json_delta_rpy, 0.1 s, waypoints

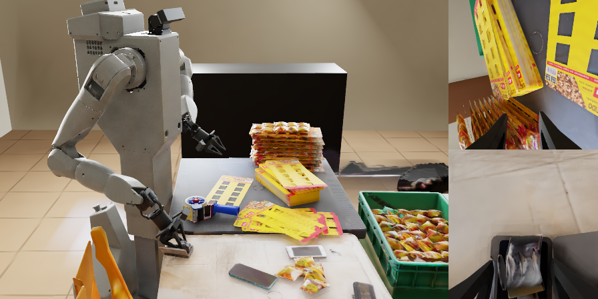R 318 -343 25, 61 9 -79, 15 -99 0, 53. L 249 288 158, 84 2 -54, -53 -2 -84, 29. Camera 943 -1667 922, -31 89 -34, 94 33 0

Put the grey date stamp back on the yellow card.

{"right": {"position": {"x": -1.0, "y": -0.1, "z": 0.2}, "rotation": {"roll": 0.2, "pitch": -0.2, "yaw": -0.4}, "grip": 0.53}, "left": {"position": {"x": 0.2, "y": 0.7, "z": 0.6}, "rotation": {"roll": -0.1, "pitch": -0.1, "yaw": 0.1}, "grip": 0.34}}
